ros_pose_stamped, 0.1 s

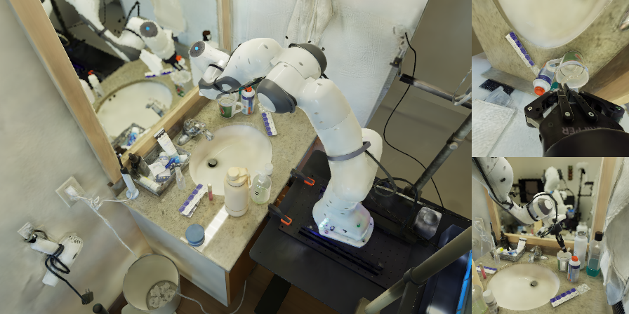R 635 -267 153, -11 -46 -88, 94 25 -25, 9. Camera -1 673 1193, 32 -50 -81, -84 -54 0
pose: {position: {x: 0.6350, y: -0.2671, z: 0.1533}, orientation: {x: 0.571, y: 0.784, z: -0.225, w: 0.092}}
gripper: {position: 0.0093}

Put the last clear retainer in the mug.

pose: {position: {x: 0.6367, y: -0.2668, z: 0.1311}, orientation: {x: 0.571, y: 0.784, z: -0.223, w: 0.097}}
gripper: {position: 0.0005}
